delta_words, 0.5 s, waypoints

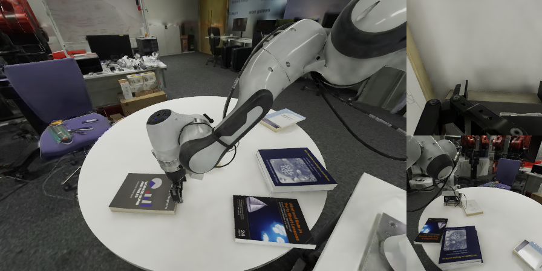R -97 547 379, 7 100 3, -5 3 -100, 87. Camera 562, -2 60 80, 100 3 0

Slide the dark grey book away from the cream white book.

R left 54 down 4 away 14 tipnear 2 ccw 9 tipright 1 close 1
